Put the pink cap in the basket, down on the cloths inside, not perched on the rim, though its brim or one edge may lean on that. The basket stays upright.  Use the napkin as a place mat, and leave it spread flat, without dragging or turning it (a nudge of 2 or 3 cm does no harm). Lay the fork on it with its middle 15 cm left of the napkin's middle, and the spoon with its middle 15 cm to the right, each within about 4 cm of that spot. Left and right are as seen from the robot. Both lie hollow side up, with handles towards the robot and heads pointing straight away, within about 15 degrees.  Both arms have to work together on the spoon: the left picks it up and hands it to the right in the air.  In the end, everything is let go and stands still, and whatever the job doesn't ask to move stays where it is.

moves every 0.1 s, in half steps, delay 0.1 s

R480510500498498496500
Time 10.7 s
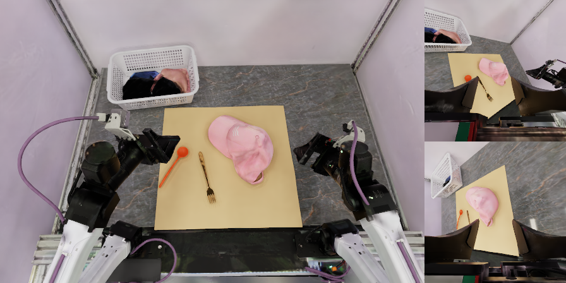C561 R568695348484554582586549485083 L462662348547517587580450467082

R461520498496494495500
R427532497491490488500
R412540500489490484500
R395540505490490477470
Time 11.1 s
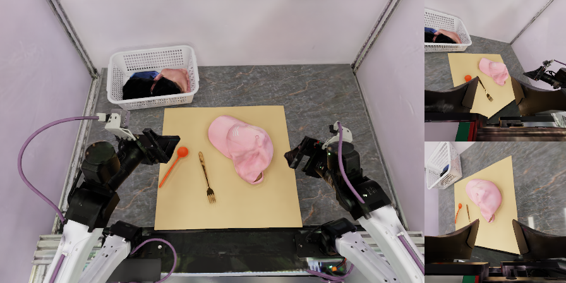C561 R556701345477561576590543492083 L462662348547517587580450467082

R385532513491490473470
R377516519496488472460
R368500528498486476471
R372506526500486477460
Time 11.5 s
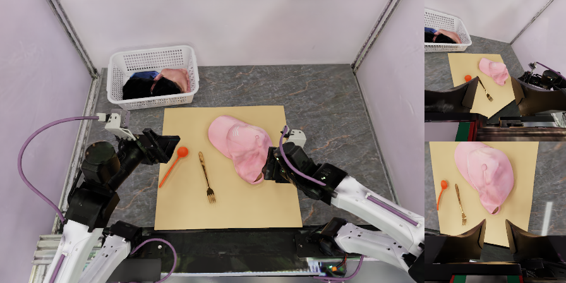C561 R537713342481577561598522503033 L462662348547517587580450467082

R376512524497484478467
R394528517496484479480
R412540513495484481500
R443544512498488483500
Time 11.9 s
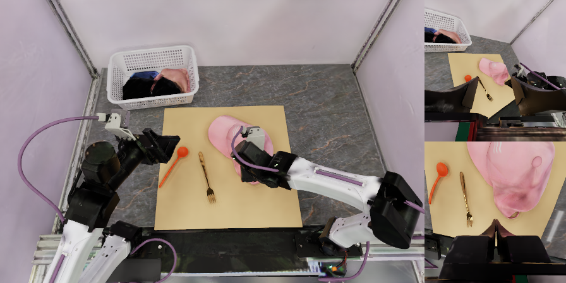C561 R520720344485583553599509513000 L462662348547517587580450467082

R459542511500488487500
R470528513505490494500
R475516513506492499500
R477498513508494503500
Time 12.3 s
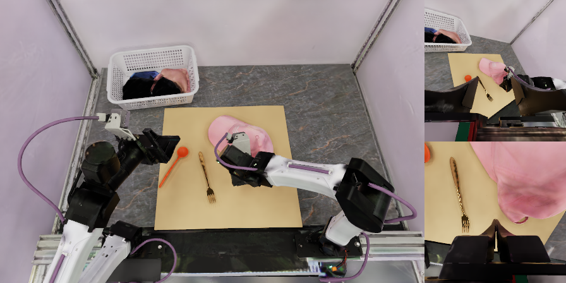C561 R517729344490586549599503516000 L462662348547517587580450467082

R481492511508496503500
R486490509508496503500
R488490506506496502500
R491492506506496502500
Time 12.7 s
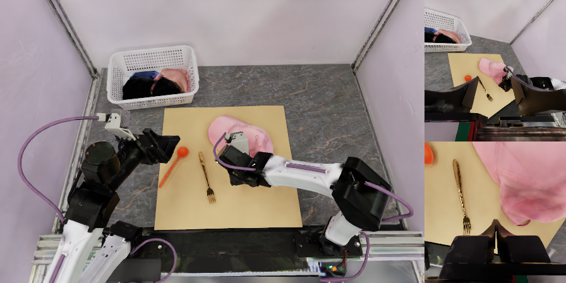C561 R515729345488586550598504517000 L462662348547517587580450467082

R492492504504496501500
R492494504
R495494504
R496494505
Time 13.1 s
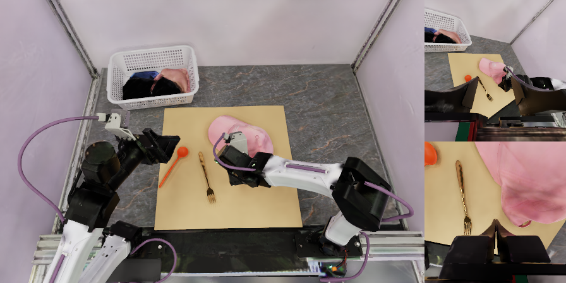C561 R515729345487585551598504519000 L462662348547517587580450467082

R499496504
R499496504
R499496504
R499496504
R499496504
R499496504
R499496504
R499496502
hold
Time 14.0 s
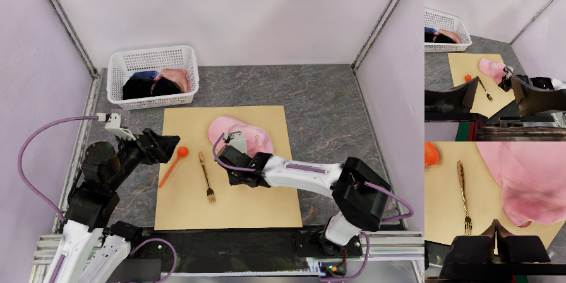C561 R514728345487585551598504519000 L462662348547517587580450467082

hold
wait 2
R500518503500504500500
R501536508500506500500
R511552516500510500500
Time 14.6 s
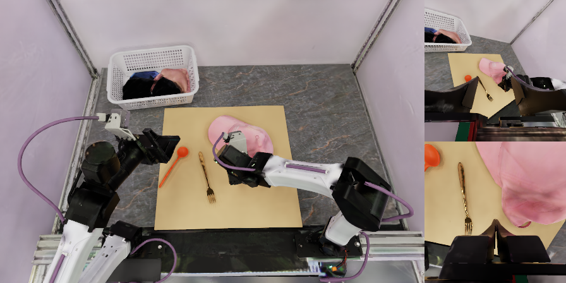C561 R514729346487584552598504519000 L462662348547517587580450467082

R523564523498512499500
R553554520498516499500
R575540517498520499500
R583524513498522499500
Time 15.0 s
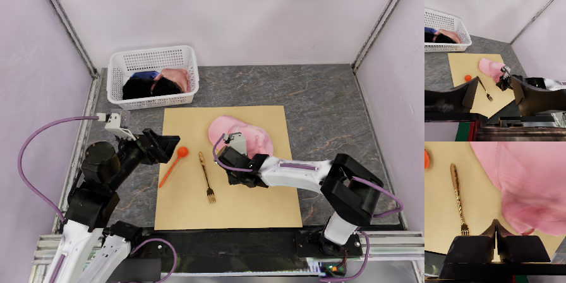C561 R518736348490585553599503514000 L462662348547517587580450467082

R579508512500522503500
R560494513502518504500
R554496511502518504500
R539502505500512503500
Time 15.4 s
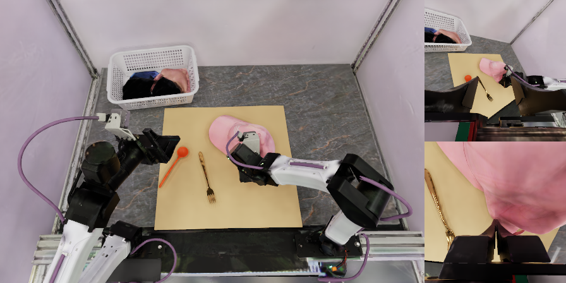C561 R526736351494584554600503506000 L462662348547517587580450467082

R531508496499508502500
R523508493497506500500
R520508493497506500500
R519506495497506500500
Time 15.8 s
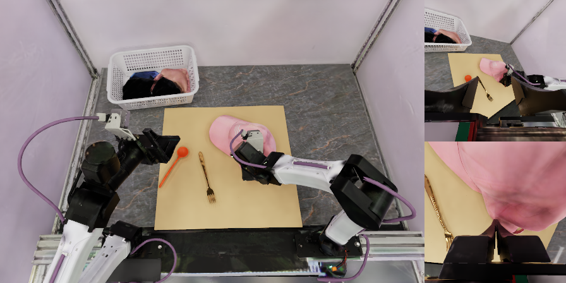C561 R528736351495584554600503505000 L462662348547517587580450467082

R519506495497506500500
R518506493
R512504494
R505504496
hold
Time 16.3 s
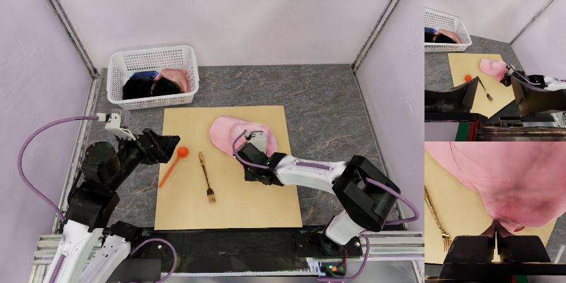C561 R530736350496584554600504502000 L462662348547517587580450467082

hold
hold
R521502506500506500500
R539502515500514500500
R559502525500522500500
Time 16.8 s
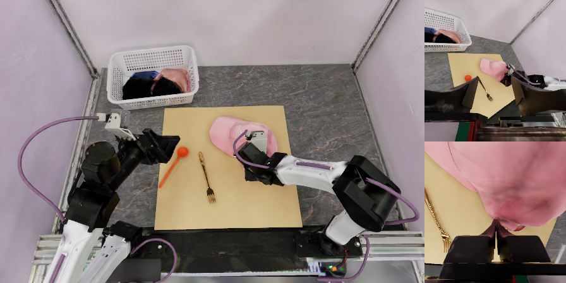C561 R532737351498585553600503499000 L462662348547517587580450467082

R563498536500526500500
R562498540500526500500
R564498541500526500500
R562498545500524500500
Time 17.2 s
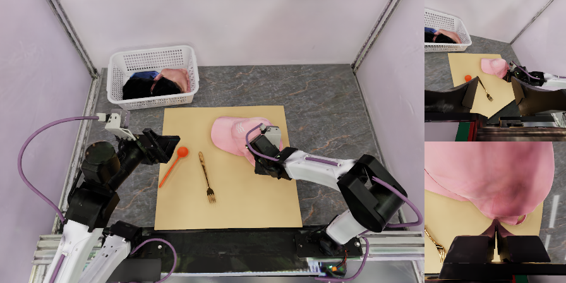C561 R543737357505585553599504484000 L462662348547517587580450467082

R558498547501524498500
R551498552500522500500
R546498558500522500500
R542498570500522500500
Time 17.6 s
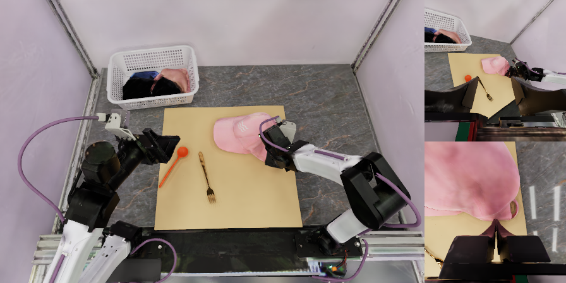C561 R554737363513585552595504469000 L462662348547517587580450467082

R537498576500520500500
R530498576501516498500
R527500573498514499500
R518500562498508499500
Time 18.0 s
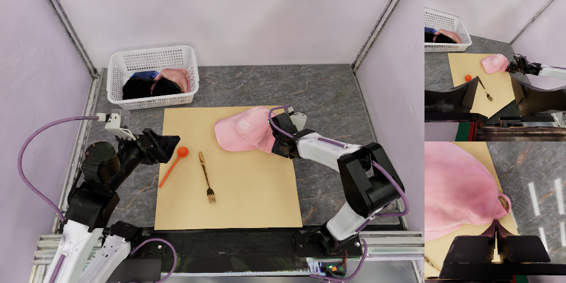C561 R560737373519584550590505457000 L462662348547517587580450467082

R514500554498506499500
R506502532
R498502519
R494504511497496498500
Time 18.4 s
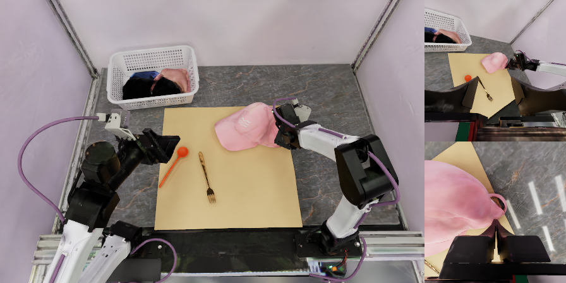C561 R563736379522584550588506453000 L462662348547517587580450467082

R494504508497494498500
R494504508497494498500
R494504508497494498500
R494502508497494498500
R495502504
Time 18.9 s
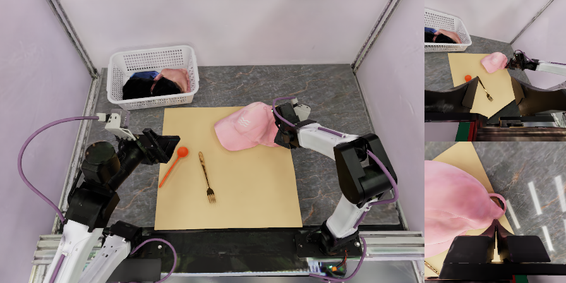C561 R563737380522584550588505454000 L462662348547517587580450467082

R497502500
hold
hold
hold
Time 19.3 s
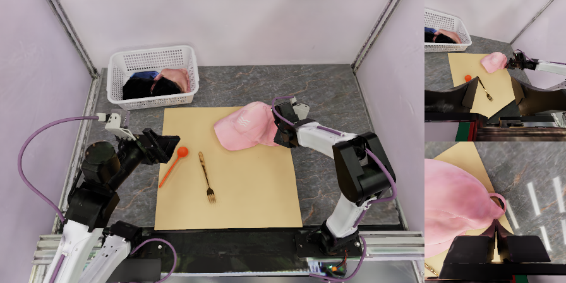C561 R563737380522584550589504455000 L462662348547517587580450467082

hold
R491482488 L512498517508506506500
R487464477 L523496533515510514500
R482432461 L541496559529520527500
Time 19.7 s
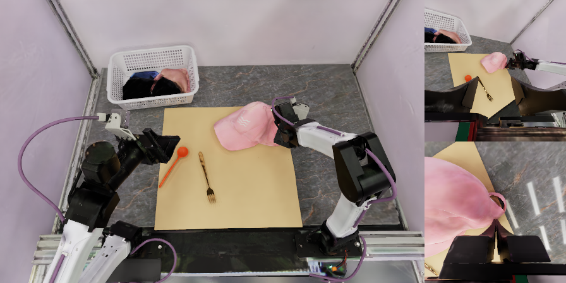C561 R563737379522585548589502455000 L463663349547517587581452466082

R475400451 L554494577542528537500
R474372448512490501500 L561498585556538545492
R482364448514480501500 L565496583568544549492
R503370444515466497527 L566496575576550553487
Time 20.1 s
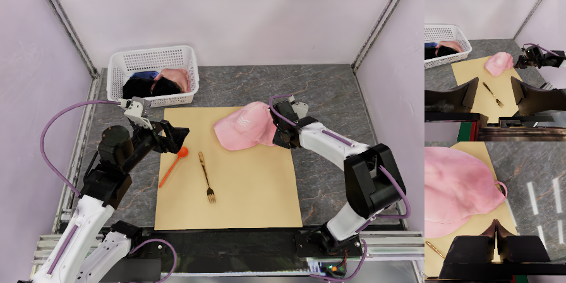C561 R558722372517584552592505461000 L470668362554517582583474451075

R513374440513454493527 L563494569581552552492
R519380439513442493540 L560502563583554553489
R523390437512436491532 L556508555586554553493
R527410438510434490540 L552520550584556554490
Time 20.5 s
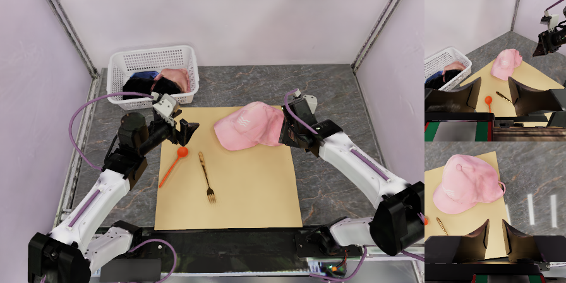C561 R560702365505578562599506484047 L479675373569513571570512430063

R532426439510438490535 L546532548584554554494
R529448442509444492522 L543542543583554553491
R525464441508450493509 L541548539581554552494
R516482449506460495500 L539558532578554552494
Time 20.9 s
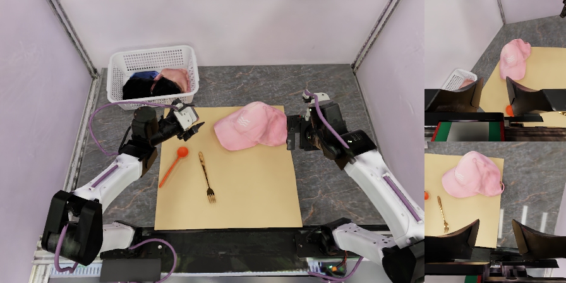C561 R566691358491574566600503509082 L486685381581514557544550425053

R510500454502468497500 L537564531578554552500
R503514467498478496500 L534568528578552550500
R500520480496486499500 L531568531578552547500
R499518489496492499500 L528562529574548541500
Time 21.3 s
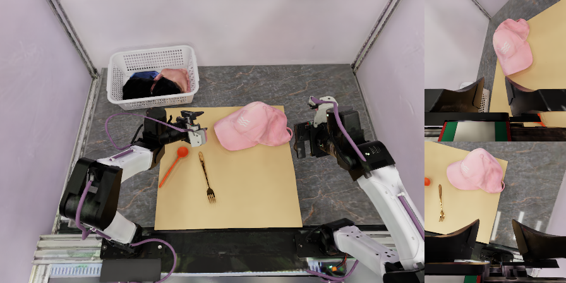C561 R567688354485573567598501521082 L491703384588524542509576436051

R498516493 L527558528569546538500
R499516494 L521550521560540531500
R499514494 L519546517550534523500
R500512497 L514532511536526515500
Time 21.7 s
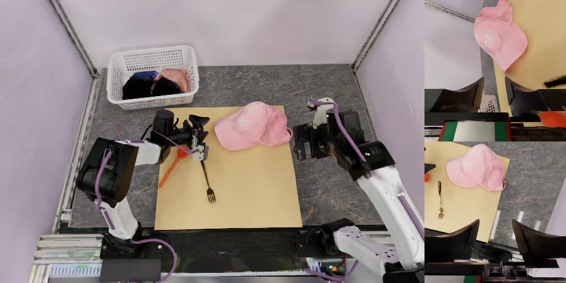C561 R567690353484574565597501523082 L493717386589532533484589457051

L513522510528520509500
R500496503 L511498509522516501500
R499494504 L511484509515512497500
R499494504 L511478509511510496500
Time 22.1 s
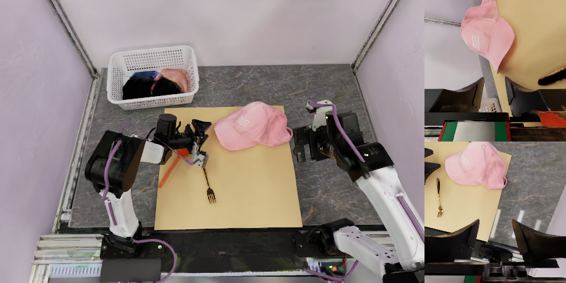C561 R567691352484575564597501523082 L494722386588535531476591466051

R499496504 L510478507508508493500
R499496504 L511480506505508494500
R499496504 L511480506505508494500
R499498504 L509484504502508494500
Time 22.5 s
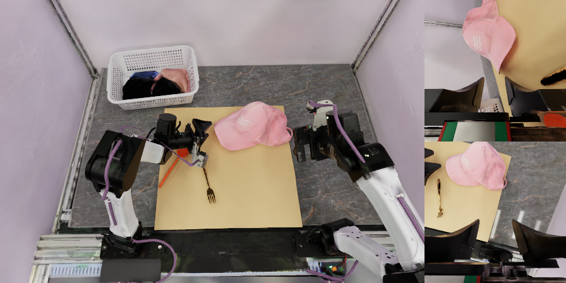C561 R567691352484574565597501523082 L494721386589533530476592469051

L505492504501504496500
hold
L500504497
L500504497
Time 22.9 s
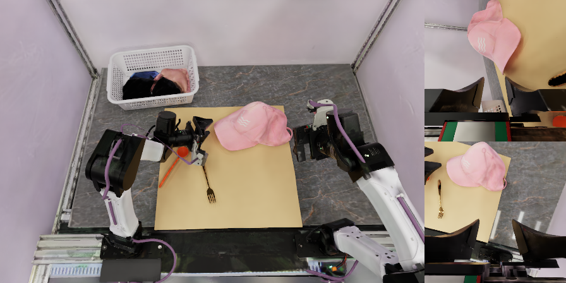C561 R567690353484574565597501523082 L495719387591531529477593470051

hold
hold
L502514497
L506526495
L509538492
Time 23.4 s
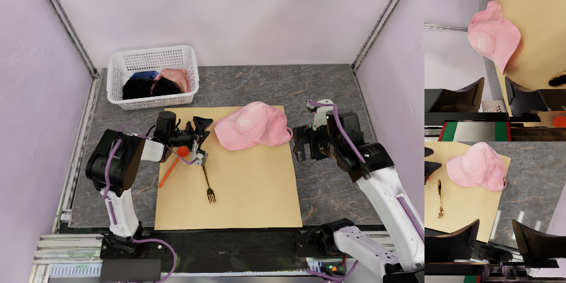C561 R567690353484574565597501523082 L495720387591531529478593471051

L509546489496496502500
L513542490496494502500
L522536491498494503500
L530524500499494502500
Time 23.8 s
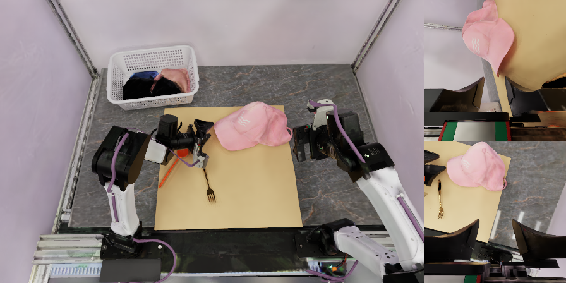C561 R567690353484574565597501523082 L497725387591531528478593470051

L532516507500492503500
L533508513500492503500
L534498521500492503500
L532492524502492501500
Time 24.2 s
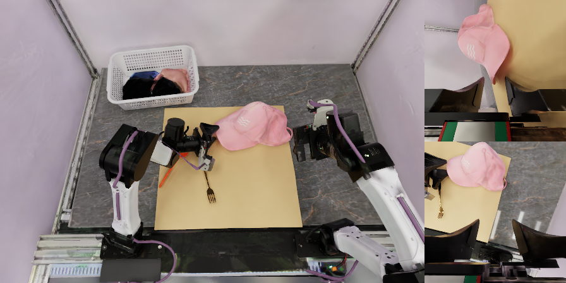C561 R567690353484574565597501523082 L502728386591531528477592469051

L526496522502492501500
L516502515500492503500
L507506510499492504500
L503502510500492503500
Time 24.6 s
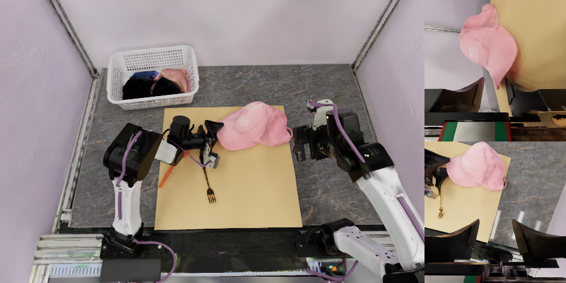C561 R567691353484574565597501523082 L505727388591531528478593470051

L503500510500494503500
L503500510500494503500
L504500508500494503500
L502500507
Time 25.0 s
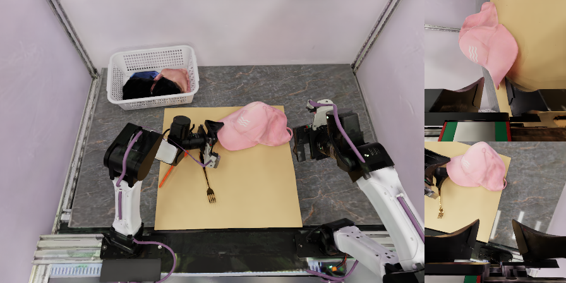C561 R567691353484574565597501523082 L505727389590531530478593470051

L503502502
hold
hold
hold
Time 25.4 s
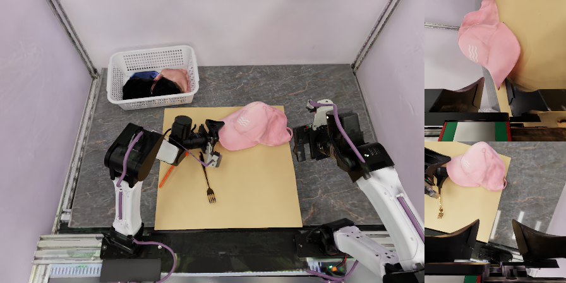C561 R567691353484574565597501523082 L505727389589532532478593470051

hold
hold
L500502497500502500460
L500500497500502500460
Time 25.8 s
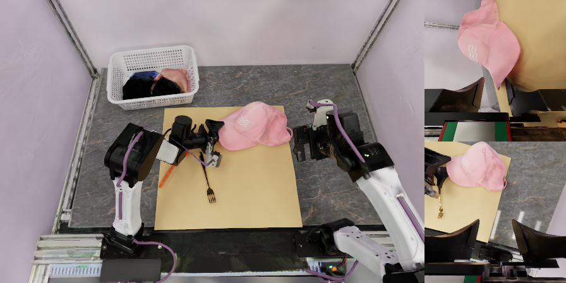C561 R567691353484574565597501523082 L505727389589532532477592469040

L501500498500502500461
L500504497497502500484
L497514490493500502488
L494524485488500503491
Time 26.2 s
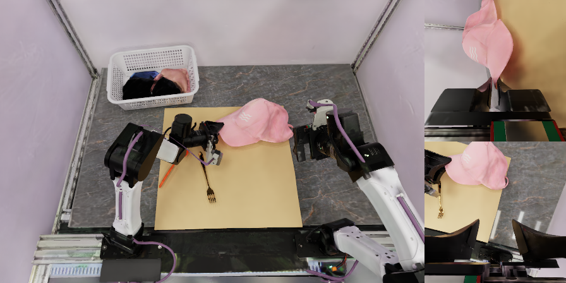C561 R567691353484574565597501523082 L506724391590529533479594474010

L494524485489500504491
L494524485489500504492
L494510485494500495492
L494494488503498487492
L496478489508496476492
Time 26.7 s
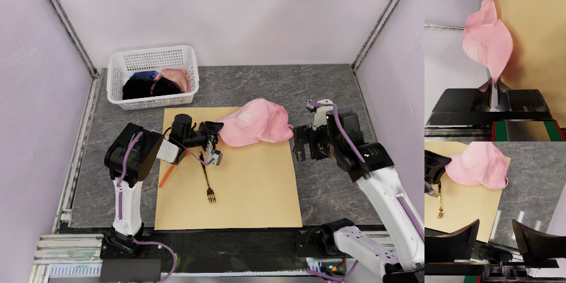C561 R567691353484574565597501523082 L506724390590528533480594474009

L498460493514496468492
L500448500520496465493
L500438503525496464494
L502434504526498467495
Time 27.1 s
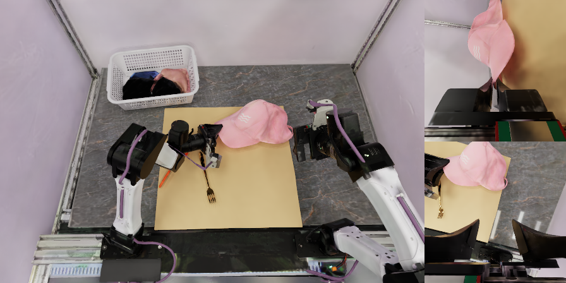C561 R567691353484574565597501523082 L505722389592517536492597476006

L501430506529498469495
L501436506525498477496
L502442504526500482497
L501444506524500485497
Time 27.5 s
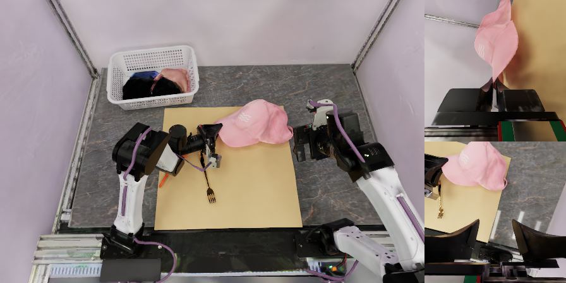C561 R567691353484574565597501523082 L505720389592509538500597477004

L502446507524500488497
L502448507526500489498
L502448507526500489498
L502450507524500491498
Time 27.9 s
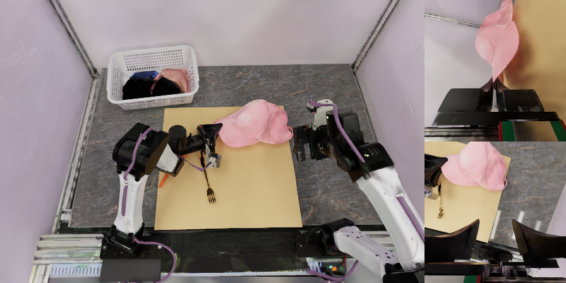C561 R567691353484574565597501523082 L505719389592508538501598478004

L501452506522500491498
L501454506522500491498
L502458504519500492498
L502466504515500494498
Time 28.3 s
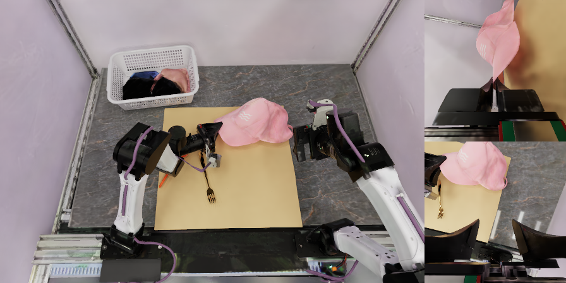C561 R567691353484574565597501523082 L505716389592504538503599483003

L500476503511500496498
L500486503507500498498
L500492503
hold
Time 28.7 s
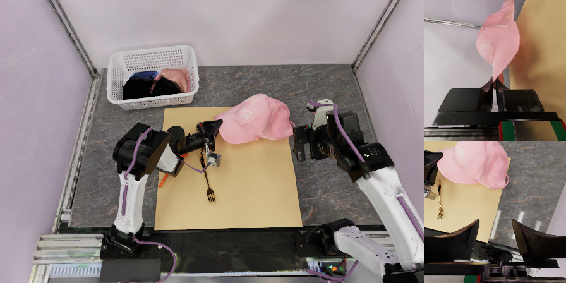C561 R567691353484574565597501523082 L505714389592500538505599488003

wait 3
L484484511499498502498
L468468519498496503498
L441440531495494504498
L415408546495490504498
